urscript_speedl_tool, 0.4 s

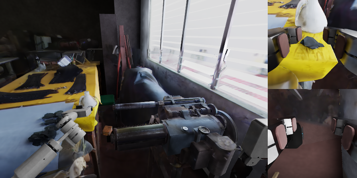R 446 522 314, 0 100 0, 100 0 -5, 101. L -402 546 908, -15 38 91, 99 -1 16, 67. Base. Head 0 23. Camera 599, 0 38 92, 100 1 0

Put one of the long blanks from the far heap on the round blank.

speedl(in_tool([0.000, 0.000, 0.000, 0.00, 0.00, 0.00]), a=5) # right
rq_move(0) # right
speedl(in_tool([-0.009, -0.200, -0.128, -0.30, 0.12, 0.24]), a=5) # left
rq_move(59) # left
set_base([0.001, 0.000, 0.002])
set_head([0.00, 0.00])
